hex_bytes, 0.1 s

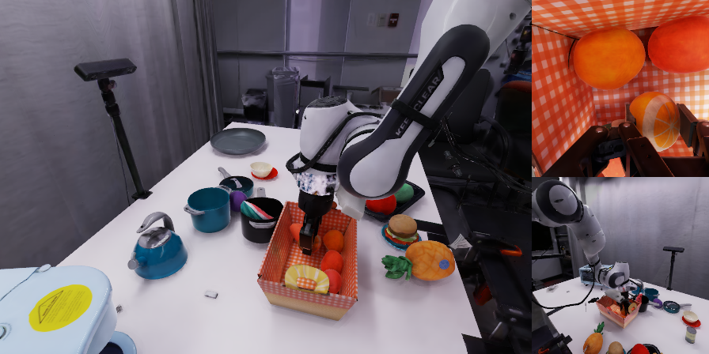R 106 482 496, -1 100 1, -38 0 -93, 42. Camera 525, 0 51 86, 100 0 0

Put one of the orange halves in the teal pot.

7FF803806800800800FB4
